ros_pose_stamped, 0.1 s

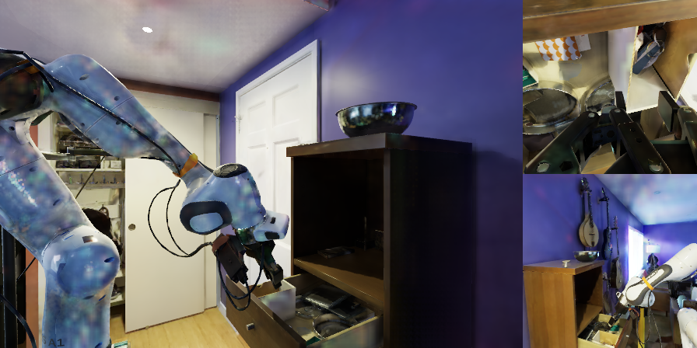R 436 -33 228, 46 26 -85, -4 96 27, 36. Camera 97 -627 513, 45 89 0, 89 -45 1
pose: {position: {x: 0.4360, y: -0.0334, z: 0.2285}, orientation: {x: 0.011, y: 0.962, z: 0.136, w: 0.237}}
gripper: {position: 0.0360}

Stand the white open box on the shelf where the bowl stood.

pose: {position: {x: 0.4396, y: -0.0351, z: 0.2089}, orientation: {x: 0.011, y: 0.962, z: 0.135, w: 0.235}}
gripper: {position: 0.0362}
